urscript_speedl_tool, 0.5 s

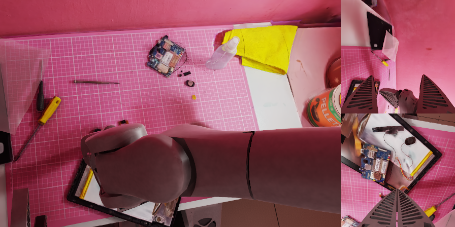R -13 691 102, -7 97 23, -96 0 -30, 0. L -126 559 -31, -14 36 92, -5 -93 36, 119. Camera 739, 17 96 24, 98 -18 0

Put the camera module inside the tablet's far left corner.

speedl(in_tool([-0.003, 0.001, -0.013, 0.01, -0.02, 0.00]), a=5) # right
rq_move(210) # right
speedl(in_tool([0.000, 0.000, 0.000, 0.00, 0.00, 0.00]), a=5) # left
rq_move(2) # left
